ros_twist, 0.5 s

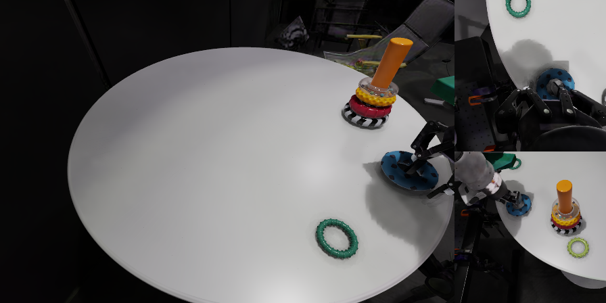R 352 81 20, 6 25 -97, 97 -24 0, 55. Camera 282 515 359, 63 -28 -72, -42 -91 -1

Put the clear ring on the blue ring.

twist: {linear: {x: 0.036, y: -0.047, z: 0.129}, angular: {x: 0.22, y: -0.06, z: 0.01}}
gripper: {position: 0.088}
